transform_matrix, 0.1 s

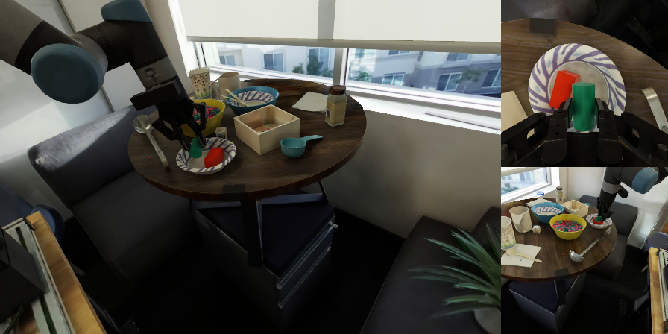R 478 -108 66, 11 -19 -97, -73 65 -21, 28. Camera 220 -591 361, 53 60 -60, 68 -72 -11
matrix: -0.676 -0.728 0.112 0.478 -0.734 0.652 -0.192 -0.108 0.067 -0.212 -0.975 0.066; gripper: 0.028

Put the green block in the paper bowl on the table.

matrix: -0.679 -0.726 0.112 0.478 -0.731 0.654 -0.193 -0.108 0.067 -0.213 -0.975 0.048; gripper: 0.015
